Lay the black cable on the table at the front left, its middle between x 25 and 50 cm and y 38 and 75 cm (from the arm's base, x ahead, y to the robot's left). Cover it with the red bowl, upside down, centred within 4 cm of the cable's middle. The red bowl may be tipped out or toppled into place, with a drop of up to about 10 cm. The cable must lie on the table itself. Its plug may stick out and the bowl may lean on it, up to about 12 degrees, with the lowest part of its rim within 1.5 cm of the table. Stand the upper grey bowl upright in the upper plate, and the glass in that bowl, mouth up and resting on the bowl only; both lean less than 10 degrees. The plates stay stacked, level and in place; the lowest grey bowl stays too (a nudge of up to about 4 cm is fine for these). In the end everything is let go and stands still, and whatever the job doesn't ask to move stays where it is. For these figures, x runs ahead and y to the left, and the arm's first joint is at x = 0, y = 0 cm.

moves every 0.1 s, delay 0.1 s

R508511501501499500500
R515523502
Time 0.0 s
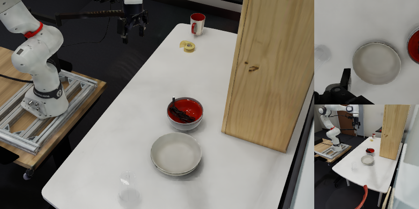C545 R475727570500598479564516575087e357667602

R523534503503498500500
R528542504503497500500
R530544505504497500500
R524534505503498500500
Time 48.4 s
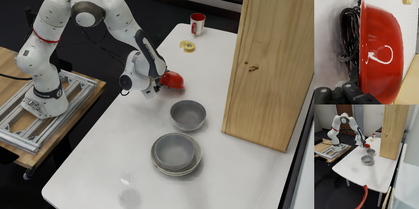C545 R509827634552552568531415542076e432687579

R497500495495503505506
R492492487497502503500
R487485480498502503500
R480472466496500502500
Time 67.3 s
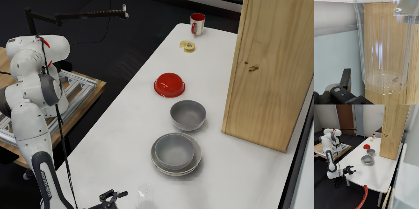C545 R477822452589505545455499589087e386736504

hold
R505501501
R509501504
R520501509
R530501514
R538502517
R540502517
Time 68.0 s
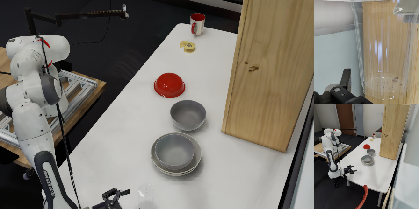C545 R481822455589505546454499589087e387735504

R531501512
R523501508
R517501504498503499500
R511500500498503499500
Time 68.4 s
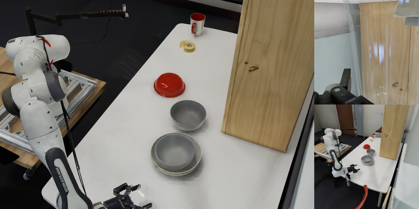C545 R490822460588505548452498588087e391734505

R507500498498503499500
R505500497498503499460
R505501497498503499460
R505501497499502499460
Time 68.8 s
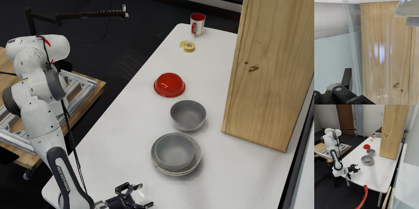C545 R491822461588506547453498588080e392733505

R505501497499502499460
R504501497499502499460
R504501498499501499460
R502501499
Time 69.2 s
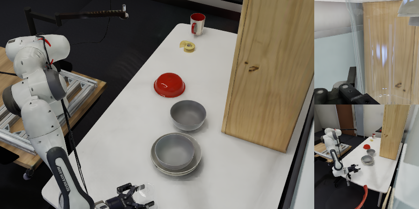C545 R492822460589505545455499589076e392733505

hold
hold
R499502499
R499502499
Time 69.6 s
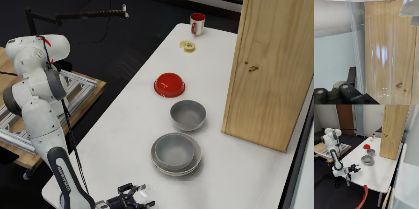C545 R492822460589505545455499589076e392733505

R499502500
R499494500
R499487500
R499480500
R499474501
R499477502
R499482504
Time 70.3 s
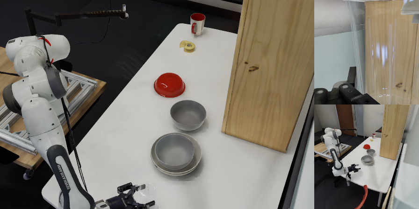C545 R492819459589506545455501589076e393731505

R499488505
R499491505
R499493504
R499492504
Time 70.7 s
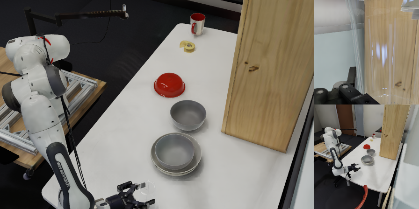C545 R492817459589506545455501589076e392729506

R499492503
R499493502
R499494501
R499496500
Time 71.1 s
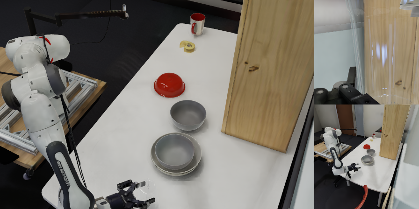C545 R492816460589506545455500589076e392728506

R499498500
hold
hold
hold
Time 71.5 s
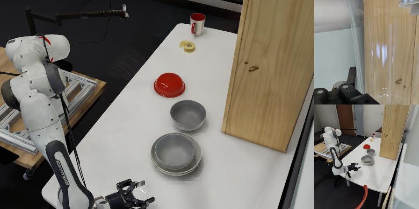C545 R492815460589506545455499589076e392727506

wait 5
R500502499
R500502499520501510490
R500502499540503520490
R501502499556503527490
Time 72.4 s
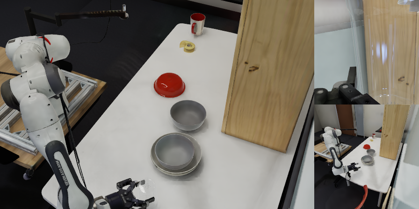C545 R492815460589505545455489589076e392727506

R501502499563504531490
R500503500566503533490
R501504500567503534490
R501504500568502534490
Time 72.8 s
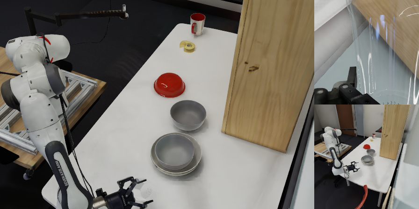C545 R492814460590504544472427563076e392727506

R502503500568502534490
R502503499568502535490
R502503498568502535490
R502503498568502535490
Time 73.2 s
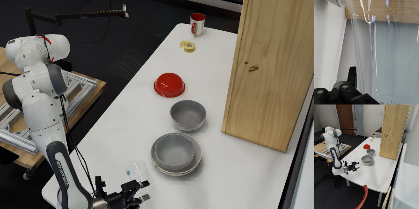C545 R492814461590504544504400500076e394727506

R502502498569503535490
R502502498569503535490
R502502499569502535490
R502502499569502535490
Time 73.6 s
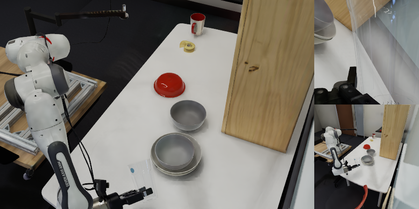C545 R492815460590504544534430437075e395727507

R502502499569502535490
R503517499547502530490
R504533500526502524490
R505544500508501519490
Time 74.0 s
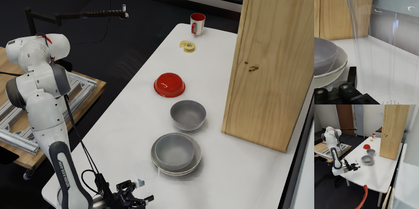C545 R492816461589505544545490411075e397728507

R506553499501500517490
R506558499497499515490
R504547498497499511490
R503538497498499508490e507521499
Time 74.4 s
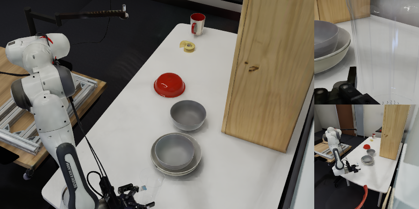C545 R493828461589515543544499410075e400730508

R501530496498498506490
R501521495498498505490
R501514495498499504490
R502510495499499503490
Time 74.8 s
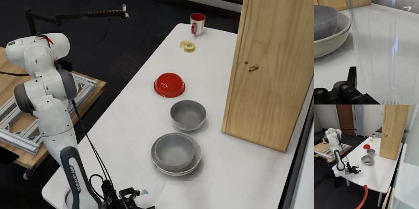C545 R493834462588519543544500410075e401734507

R502509496499499503490
R502508496499499503514
R502508497499499503511
R502507497499499503511
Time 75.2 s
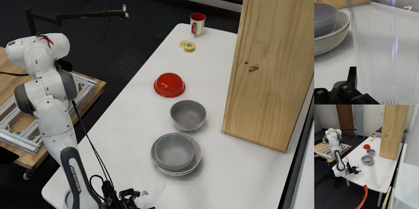C545 R493835461588519543544500410078e401735507

R502506498500499502506
R501505499
R500504500
R500503501
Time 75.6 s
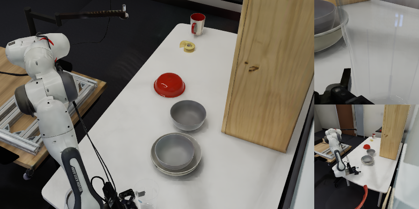C545 R493836460587521544545500411087e401736507

hold
hold
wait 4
R488496495498500504500
R476492489496500508500
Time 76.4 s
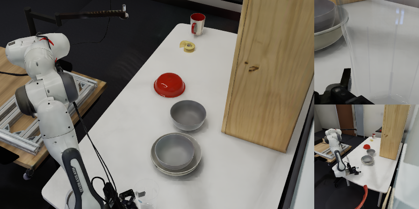C545 R493837460587521544545500411087e402736507

R462480480493500515460
R452467474490500520460
R455448473489500523460
R462434475488500525470
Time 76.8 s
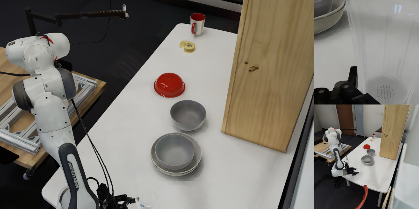C545 R484835452583536542545500411073e401730508

R478431483489500525471
R489433489489500526471
R503448500491500526471
R512461507491500527490
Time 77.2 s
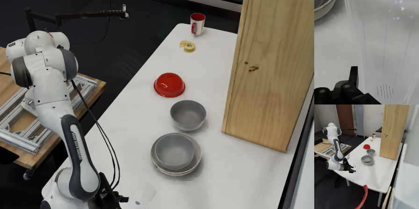C545 R478816442570561536546500411073e404712515

R518473511492500527490
R521479512492500527490
R517485511494500522490
R511490509495501517490
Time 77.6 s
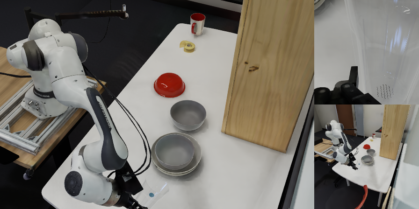C545 R485808443550581530546504412073e412703524

R504493505497501513490
R499496503498501510490
R498496502498500508490
R500497503498500507490
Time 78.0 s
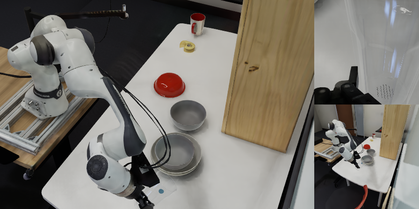C545 R489806445537589525545506411073e418702529

R502499504499500507490
R502500505499500506490
R501500503500500504490
R498501502
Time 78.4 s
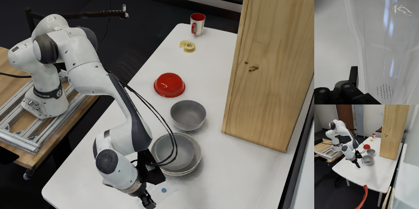C545 R491806446532592523545507411073e420702531

R496501500
R495501499
R495501500
R496501500
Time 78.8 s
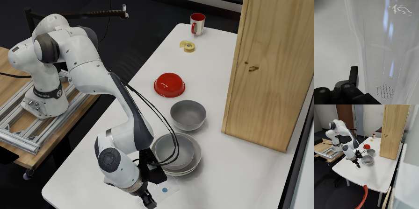C545 R491806446531592523544507411073e420702531

R497501501
R498501502
R499500502
R499499502
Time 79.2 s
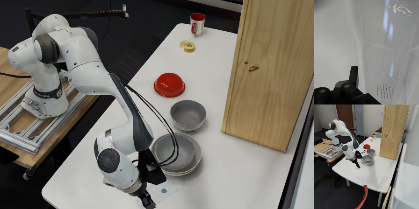C545 R490806446530593523544507410073e420702531

R500499502
R500498502
hold
hold
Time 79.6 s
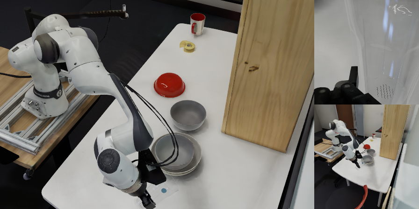C545 R490806446530593523544508411073e420702531

hold
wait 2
R499508504503500492490
R498516508506500484490
R497524511509501477490
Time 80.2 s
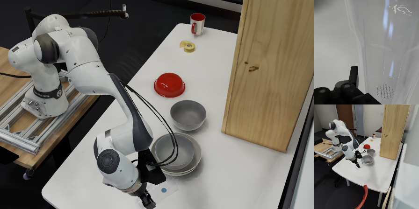C545 R490806446532591525545508411073e419702530

R495529513510502474490
R495530514510502472490
R497528515510502472490
R499526517510502472490
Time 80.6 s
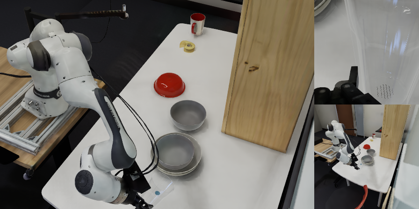C545 R488815449553578533546506412073e414705524

R500525517510502472490
R500525516510503472490
R500526516510503472490
R500528514510503475490
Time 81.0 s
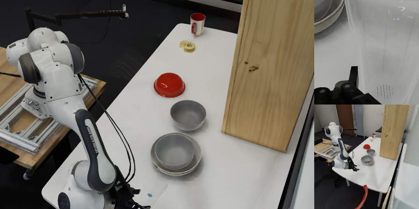C545 R487823454572557540547503412073e407712517

R501529511509503477490
R504529506507503483490
R506529502504502488490
R508523499502502493490
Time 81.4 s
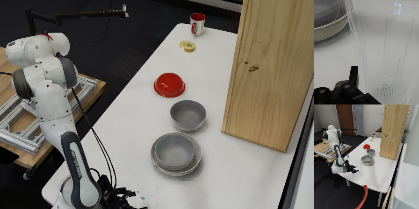C545 R485831458582537543546501411073e402723510

R509516498501501496490
R508508498
R507503498
R505503498
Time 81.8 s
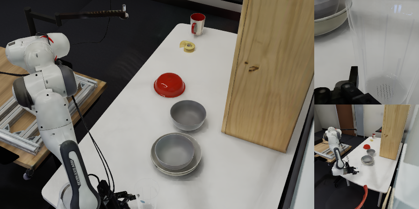C545 R486836458584533544547499412073e401729508

R504503499
R503503501502502500514
R503503501502502500514
R503503501502502500514
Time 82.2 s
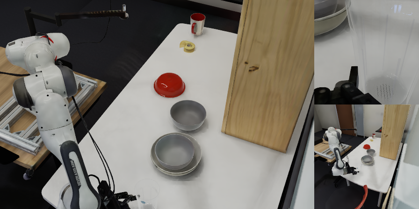C545 R486836457584533544547499411076e401730508

R502503500502502500508
R500503500
R499502499
hold
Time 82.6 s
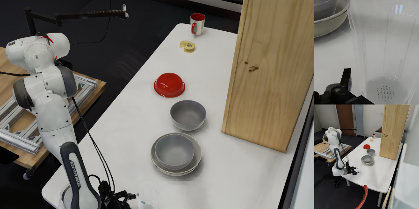C545 R487836458584532543546500411087e401730508

hold
hold
hold
hold
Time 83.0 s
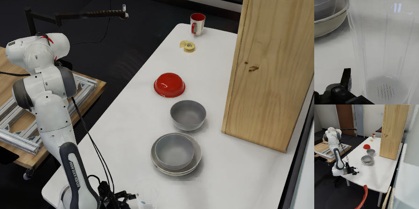C545 R487837457585532543545501411087e401730508

hold
hold
R493497497498500503500
R486495493497500505500
R474482486495499510500
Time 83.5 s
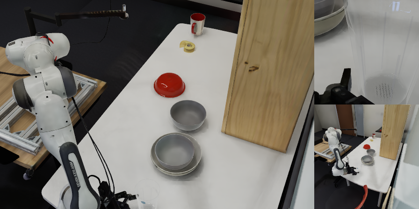C545 R486837456585533542544500410087e401730508

R463471481493499514500
R463452478492498519500
R468438479491498522500
R481435485490498524460
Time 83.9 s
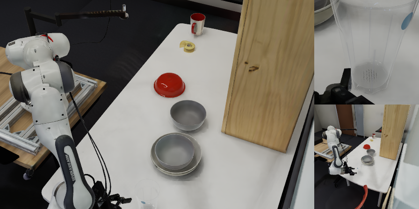C545 R479830448581544539543499410087e400722510

R492439492490498526460
R505454502491497528460
R513468508491497529470
R519479511491498529481
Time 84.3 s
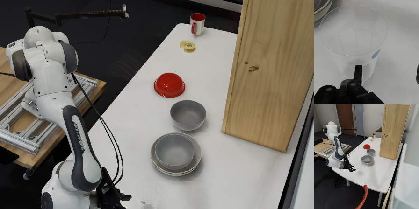C545 R479811441568565534544501410059e404707518

R520484511491498529491
R515490511493498525500
R509493508494498521500
R503496504495499516500
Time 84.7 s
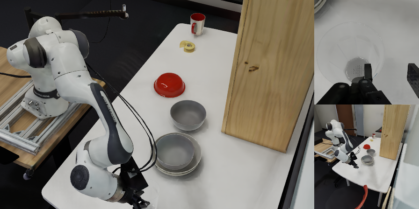C545 R488806445548583529545505411044e413702526

R498499501496499513500
R497499500497499511500
R498500500497498510500
R500501501497498510500
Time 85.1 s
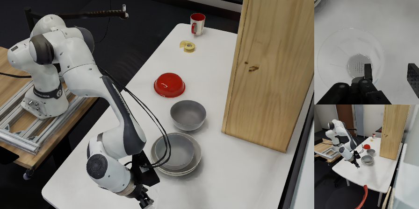C545 R490805446539589525544507410044e417701529

R500502502497498509500
R499503501498498507500
R497503499498498505500
R495503497499498504500
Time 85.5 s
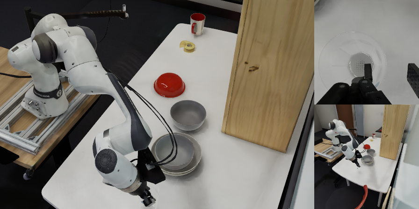C545 R492805447534591524544507410044e419701531

R493503496499498504500
R494503497499498504500
R496503499500498503500
R499502501
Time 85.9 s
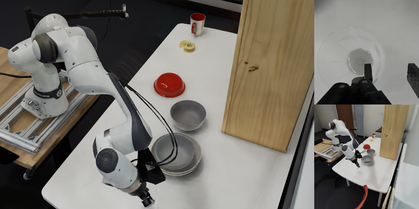C545 R490806446531592523544507411044e419701531

R499501502
hold
R499499501
R499498501
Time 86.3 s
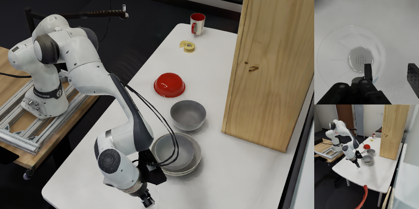C545 R490806446530593523545508411044e420702531

hold
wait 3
R505513505
R510527509
R511528509
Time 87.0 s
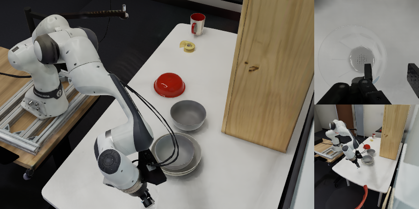C545 R490807446529593524545509411044e420703531

R513529508
R514525505498501498500
R512516502498502497500
R510508500498502497500
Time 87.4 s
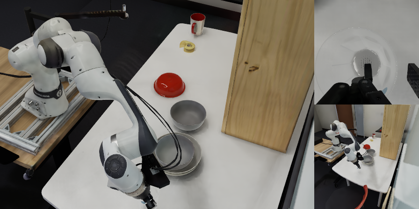C545 R492815449527593526546511412044e423706530

R507503499498502497460
R506500499498502497460
R506500499498502497460
R506500499498502497468
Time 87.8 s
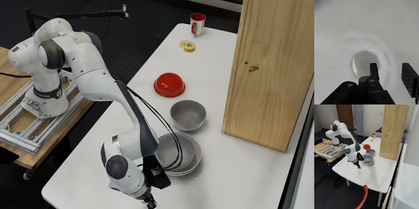C545 R493816449527593525546510412027e423706530

R505500501499501497479
R502501502500501498489
R500500503500500499495
R499500503500500499495
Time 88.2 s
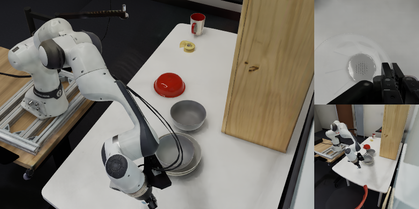C545 R494816449529593523545508411005e423706530

R499500503500500499495
R499500503
R499500503
R499501503
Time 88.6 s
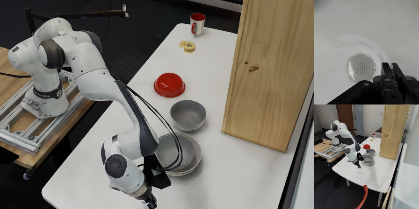C545 R494816449530593523544508411005e423706530

R499501502
hold
hold
R500492502
